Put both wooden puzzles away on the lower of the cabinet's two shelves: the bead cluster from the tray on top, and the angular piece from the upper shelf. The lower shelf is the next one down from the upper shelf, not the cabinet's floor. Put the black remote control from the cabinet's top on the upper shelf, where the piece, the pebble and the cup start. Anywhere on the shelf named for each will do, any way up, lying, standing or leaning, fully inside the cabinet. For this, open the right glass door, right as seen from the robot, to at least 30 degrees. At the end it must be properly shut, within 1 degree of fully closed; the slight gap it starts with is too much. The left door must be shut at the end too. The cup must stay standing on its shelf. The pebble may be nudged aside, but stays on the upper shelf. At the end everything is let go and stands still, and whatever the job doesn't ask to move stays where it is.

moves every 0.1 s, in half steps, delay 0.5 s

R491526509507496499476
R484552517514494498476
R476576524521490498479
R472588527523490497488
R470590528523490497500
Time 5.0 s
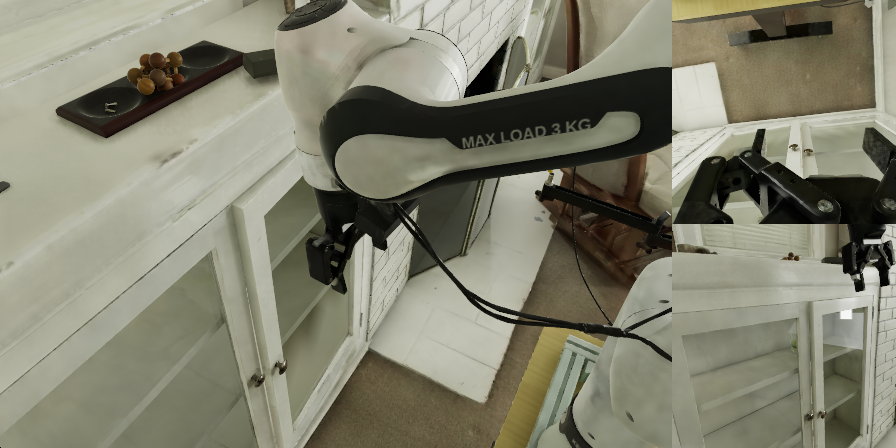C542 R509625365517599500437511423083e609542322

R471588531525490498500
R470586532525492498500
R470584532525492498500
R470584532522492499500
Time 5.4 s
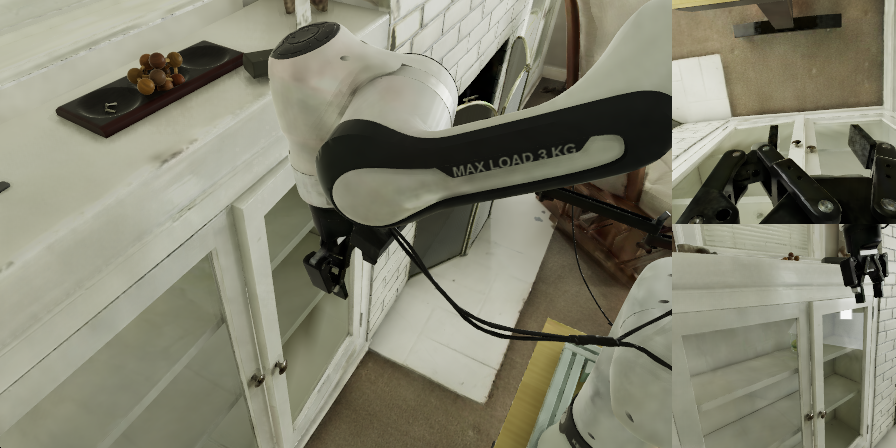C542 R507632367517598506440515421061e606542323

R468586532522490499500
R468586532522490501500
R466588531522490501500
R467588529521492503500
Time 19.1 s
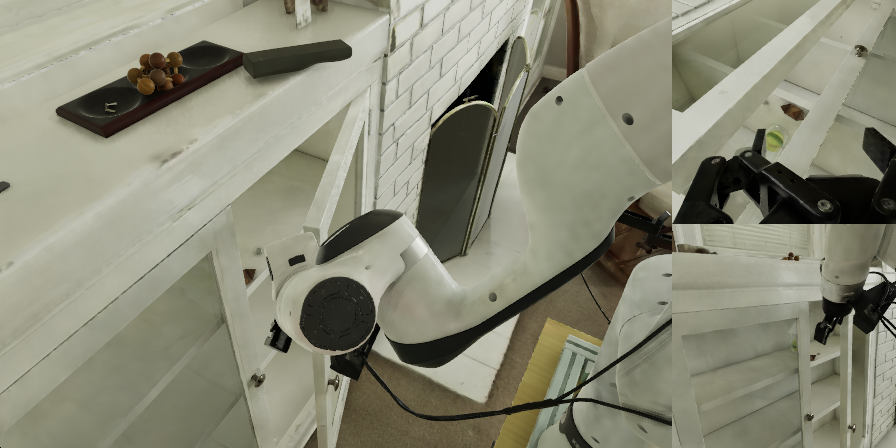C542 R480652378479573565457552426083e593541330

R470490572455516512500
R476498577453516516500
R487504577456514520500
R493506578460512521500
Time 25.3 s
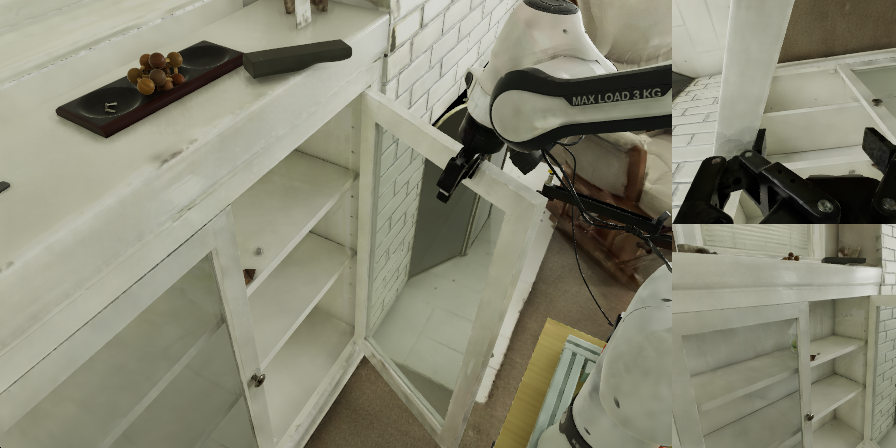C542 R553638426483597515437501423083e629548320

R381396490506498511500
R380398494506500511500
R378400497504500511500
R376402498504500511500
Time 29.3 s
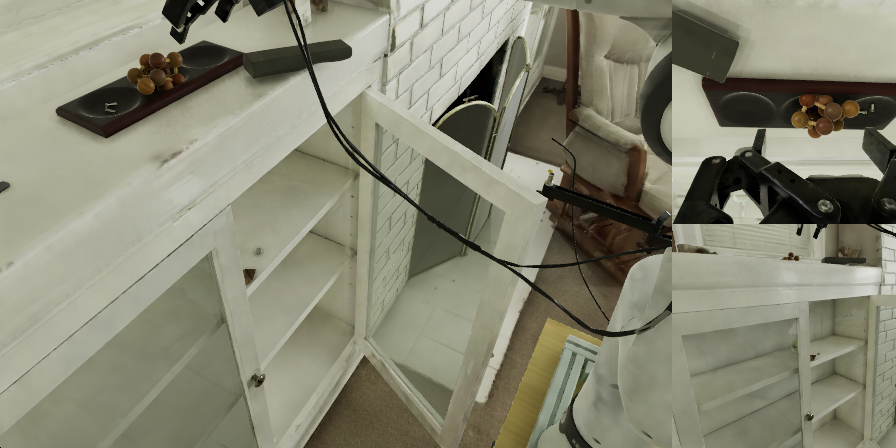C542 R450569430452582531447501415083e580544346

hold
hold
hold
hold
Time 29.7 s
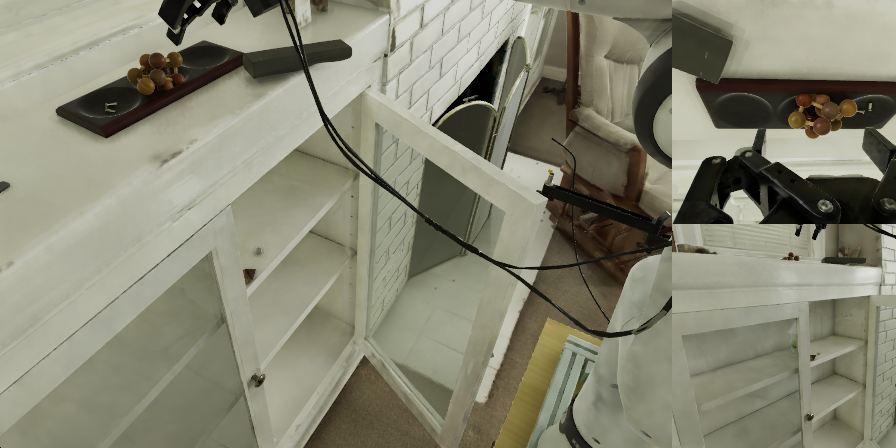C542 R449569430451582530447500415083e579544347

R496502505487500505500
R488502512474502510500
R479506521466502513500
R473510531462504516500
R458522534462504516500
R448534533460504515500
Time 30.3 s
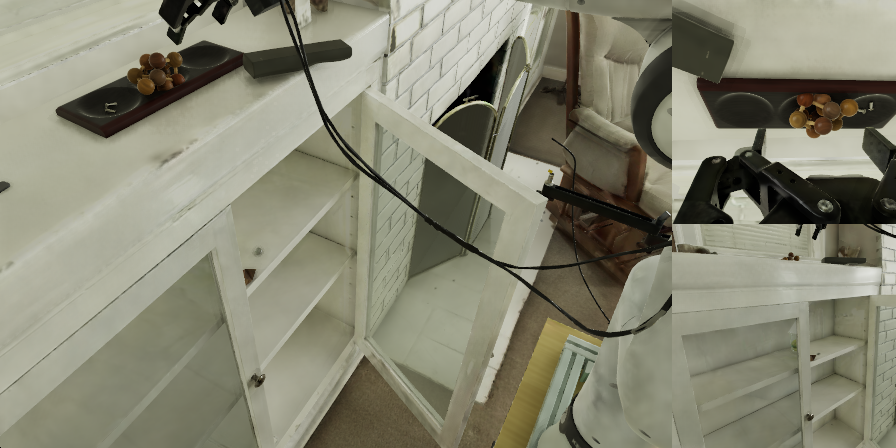C542 R449569430451582529447499415083e578544347

R443542529471502511500
R445544525481502509500
R452542520489502506500
R466526511494502504500
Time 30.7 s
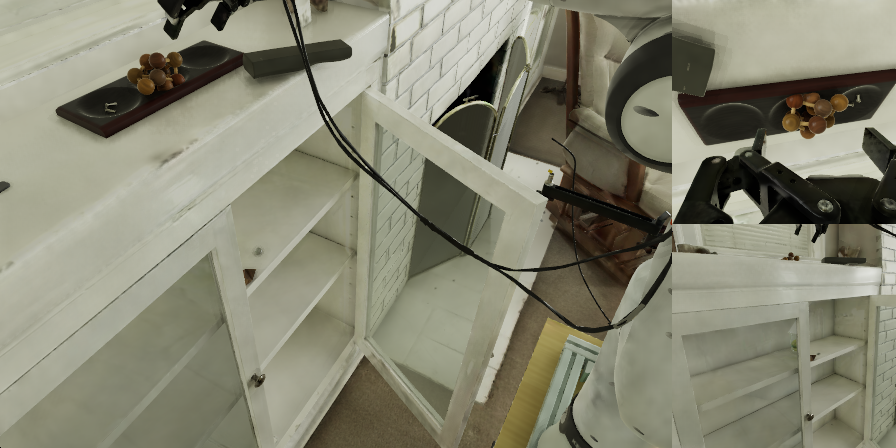C542 R447570431445582514447479418083e575546351

R474518510
R478512510
R479512508
R480514511
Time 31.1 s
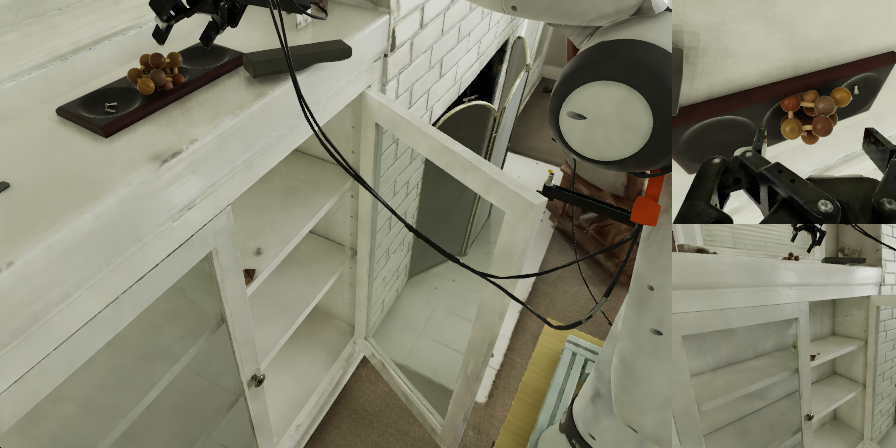C542 R440577434440580501448463423083e569550356

R480514511
R479514512
R479514512
R479512512
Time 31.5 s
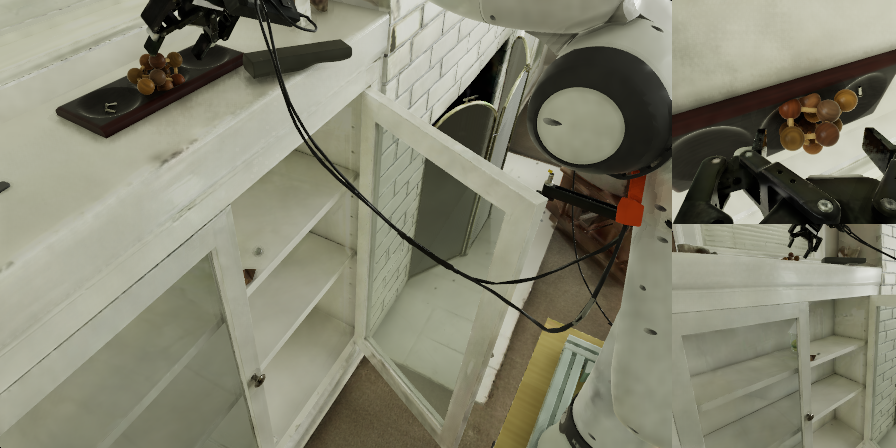C542 R437581434440580499448460424083e566551358

R483508512
R486504511
R489500510
R491498509
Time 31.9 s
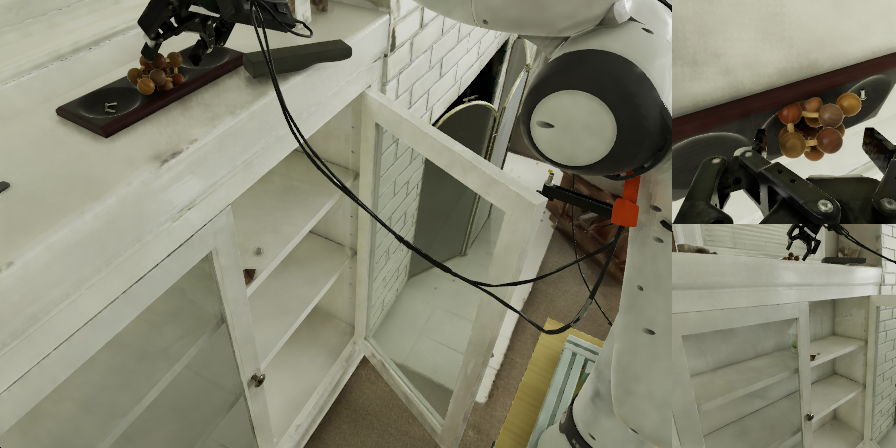C542 R435583434440580498448460424083e564552359

R491498509
R492500507
R494502504
R497502501
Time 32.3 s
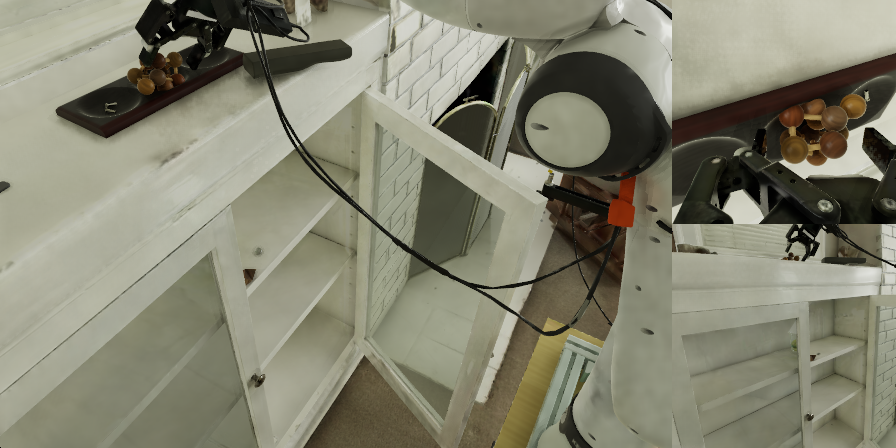C542 R434584434440580498448460424083e564553359

hold
hold
hold
hold
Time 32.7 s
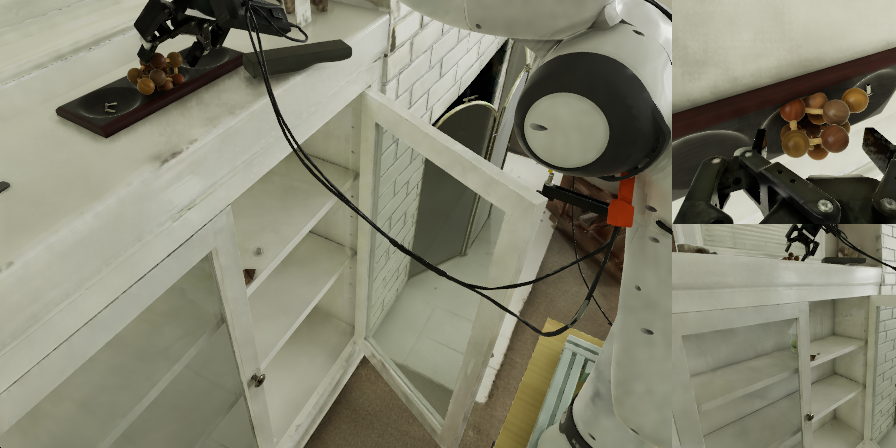C542 R433584436439579500448460424083e563553359

hold
hold
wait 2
R502500496498500499460
R501500498498500499460
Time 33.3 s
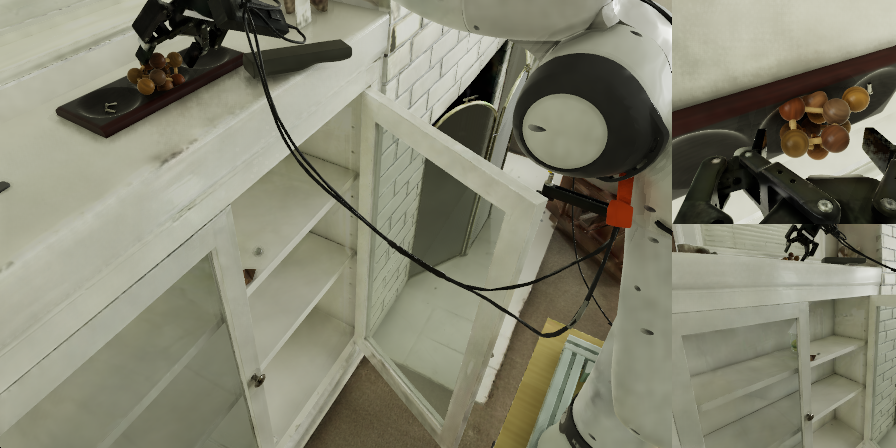C542 R432584436439579501448460424083e563553359

R501500498498500499460
R501500498498500499460
R501500498498500499460
R502502496498500499460
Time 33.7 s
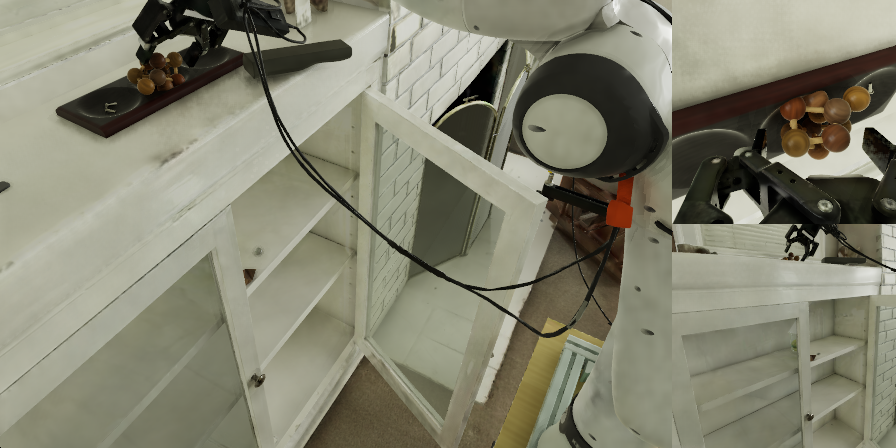C542 R433584436439579501448461424082e563553359

R502502496498500499460
R502502496498500499460
R501502498
R501502498
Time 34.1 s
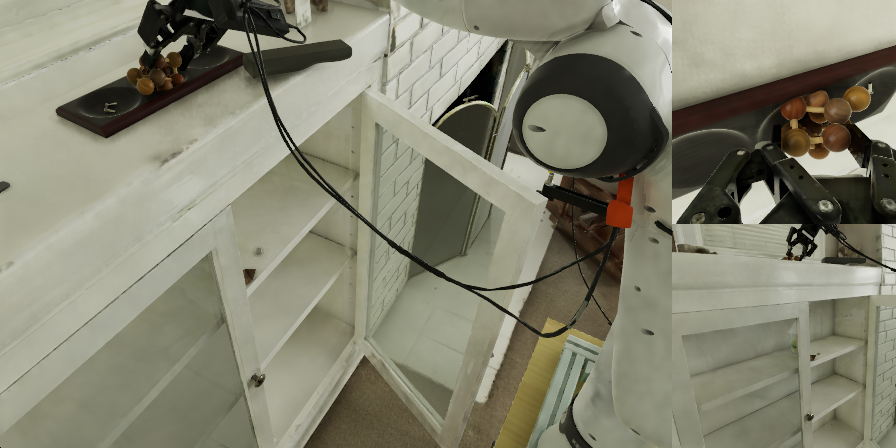C542 R433584436439579501448461424057e563553359

R501502498
R501502498
R501502498
R503502499
R503502499
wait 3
R509472495
R515442491
R519412491
R523388493
R518410499
R512442508506502501490
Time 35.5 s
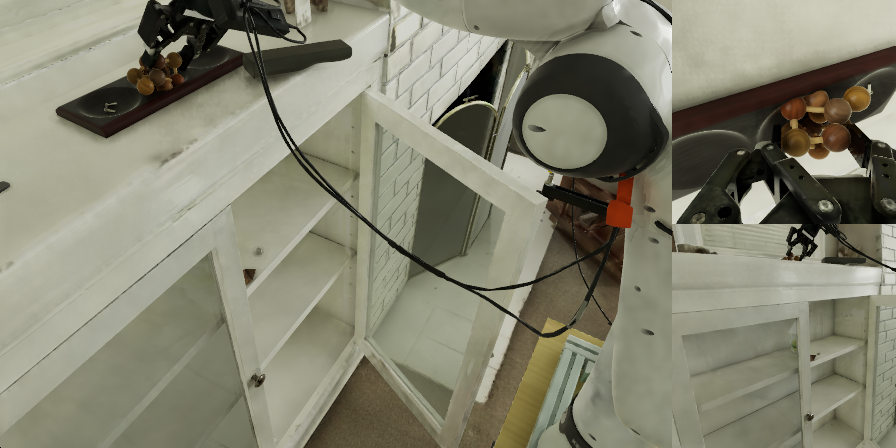C542 R433584435439579500448460425057e563553359

R505472513506502501490
R499490517506504501490
R499492517506504501490
R497492516506504501490
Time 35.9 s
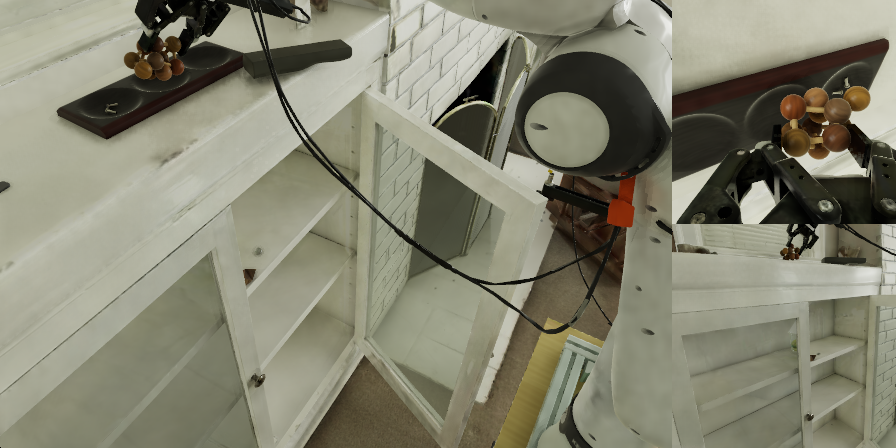C542 R435575432440580497449458425057e564553359

R496492514506502501490
R494490513
R493492510
R492496507
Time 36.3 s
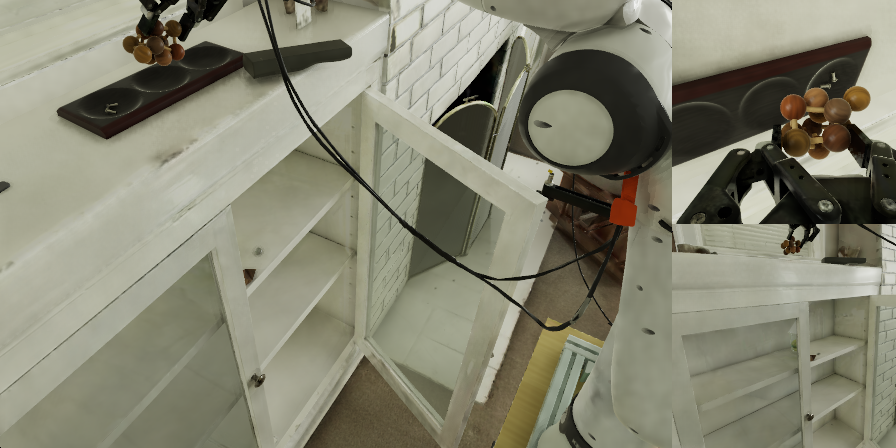C542 R436570432439580497449458425057e564552359

R491500505
R493502501
R496500500
hold
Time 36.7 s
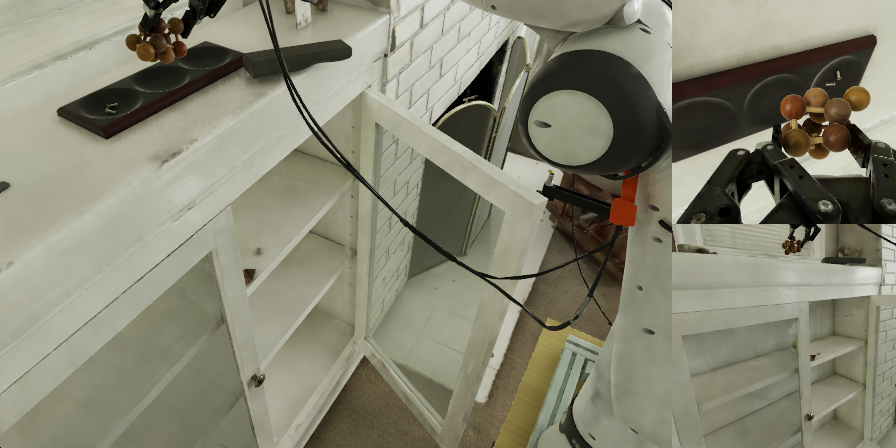C542 R437569433440580499448460424057e564552359

hold
hold
hold
hold
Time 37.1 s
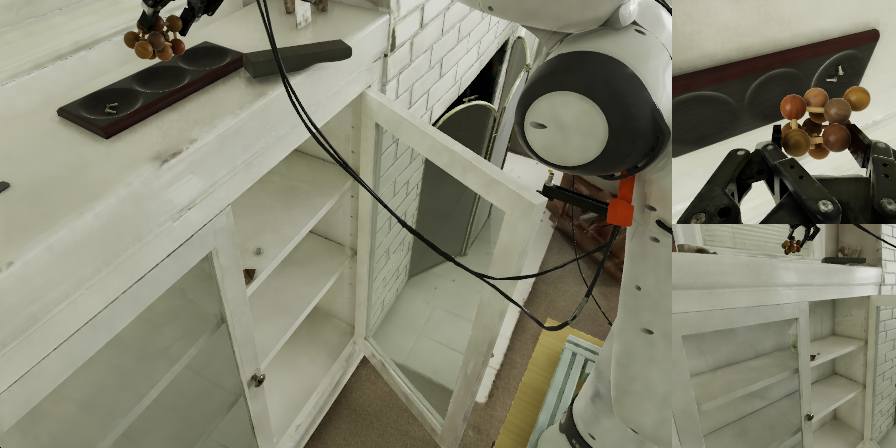C542 R436569434439580500448461424057e564553359

hold
hold
hold
hold
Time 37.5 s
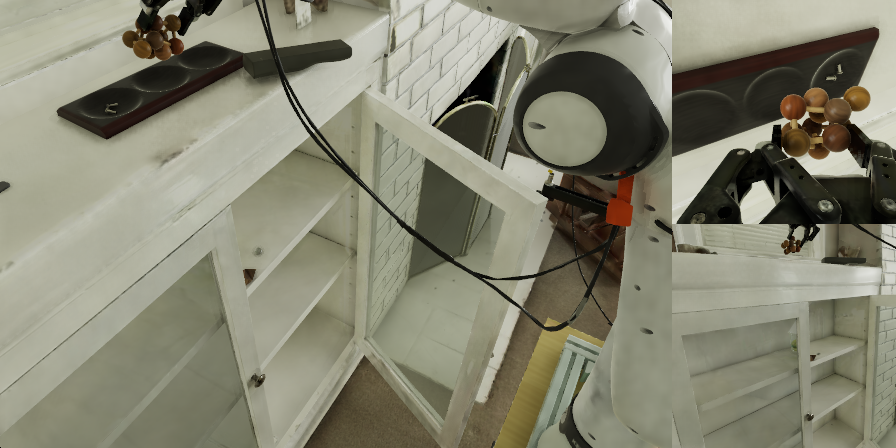C542 R436569434439579500448461424057e564553359

R529500485497510497490
R555500470496518494490
R579498457496524494490
R597498441496526494490
R608504431494528493490
R614510429494528493490
R615520431494528493490
R614526433494528495490
R604530440494526495490
